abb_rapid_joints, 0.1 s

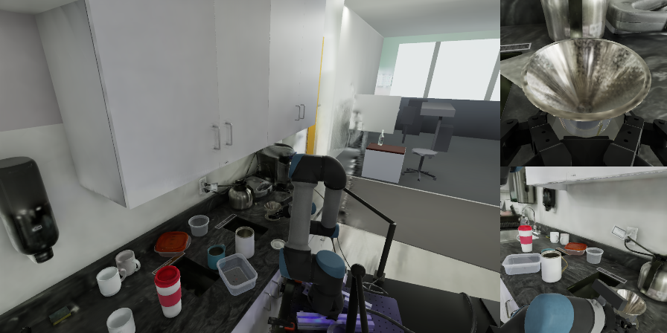R joints -252 -62 136 -202 -40 -44, 454 -362 31, 84 -14 -52, -17 -99 -1, 68. Camera -174 846 866, 52 -78 -35, -83 -56 0
MoveAbsJ [-252.2,-61.8,136.2,-201.6,-40.4,-44.4], vmax, fine, tool0;
g_MoveTo 67.8;

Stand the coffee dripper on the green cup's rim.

MoveAbsJ [-250.3,-73.0,140.5,-197.2,-41.7,-41.6], vmax, fine, tool0;
g_MoveTo 27.8;
